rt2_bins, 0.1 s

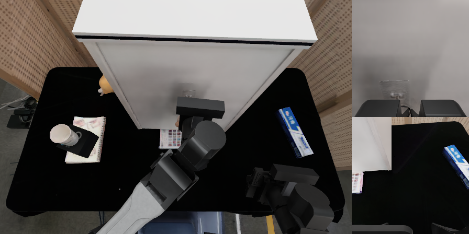R 332 -249 213, 73 1 -69, 1 -100 0, 73. L 496 -7 336, 96 5 -26, 4 -100 -1, 2. Camera 277 16 800, 37 5 -93, 14 -99 1

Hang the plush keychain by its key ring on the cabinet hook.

0 128 128 128 128 128 128 5 128 128 128 128 128 128 255
